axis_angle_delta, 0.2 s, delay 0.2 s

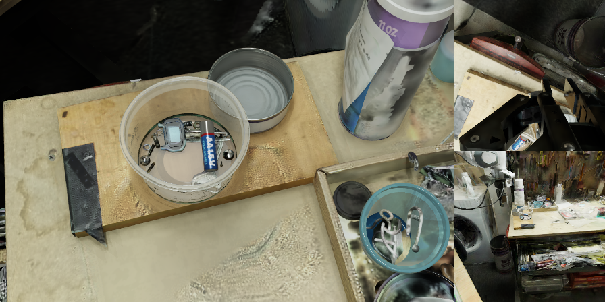R 491 69 143, -4 7 -100, 19 98 6, 22. Camera 828 -185 562, -30 34 -89, 74 67 0

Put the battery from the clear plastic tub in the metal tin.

position: 5.7 -3.4 -0.2; rotation: 0.28 -0.22 -0.94 14.8; gripper: 2.1
